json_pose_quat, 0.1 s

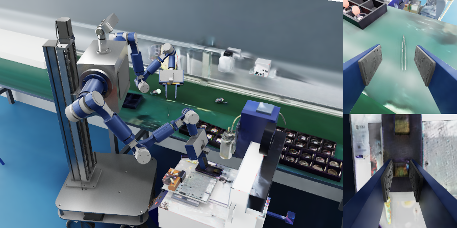R 522 -208 65, 32 -13 -94, -35 -94 1, 24. L 297 316 136, 6 -76 -64, -100 -8 0, 50. Camera 496 -1560 1296, -9 82 -56, 99 10 0
{"right": {"position": [0.522, -0.208, 0.065], "rotation": [0.034, 0.969, -0.175, 0.171], "gripper": 0.024}, "left": {"position": [0.297, 0.316, 0.136], "rotation": [0.288, 0.666, -0.615, 0.309], "gripper": 0.050}}

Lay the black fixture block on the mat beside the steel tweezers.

{"right": {"position": [0.516, -0.205, 0.077], "rotation": [0.034, 0.969, -0.174, 0.174], "gripper": 0.000}}
